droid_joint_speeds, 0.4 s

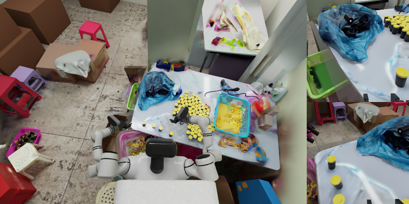R joints 24 107 -79 -93 -126 -83 136, 417 -138 147, 41 52 -75, 82 -57 6, 46. L joints 0 -112 74 82 108 65 -111, 394 223 82, 60 -53 -60, -65 -76 1, 46. Camera -142 38 1332, 51 -1 -86, 2 -100 3

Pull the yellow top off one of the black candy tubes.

[1.01, -0.01, -0.15, 1.08, 0.38, -0.11, -0.59, 0.30, -0.24, 0.07, 0.14, -0.55, -0.30, 0.13, 0.68, 0.29]
